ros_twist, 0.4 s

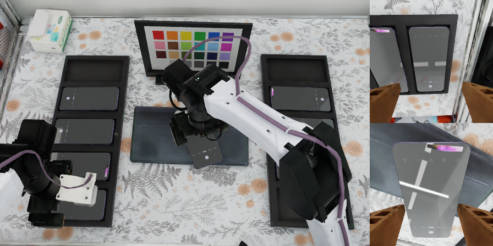R 328 -14 83, 4 3 -100, 36 -93 -1, 75. L 158 297 94, -3 -2 -100, -100 0 3, 88. Camera -6 -3 863, 42 3 -91, 2 -100 -2

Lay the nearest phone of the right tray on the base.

right_twist: {linear: {x: 0.055, y: 0.103, z: -0.016}, angular: {x: 0.02, y: 0.01, z: -0.44}}
right_gripper: {position: 0.062}
left_twist: {linear: {x: 0.000, y: 0.000, z: 0.000}, angular: {x: 0.00, y: 0.00, z: 0.00}}
left_gripper: {position: 0.088}
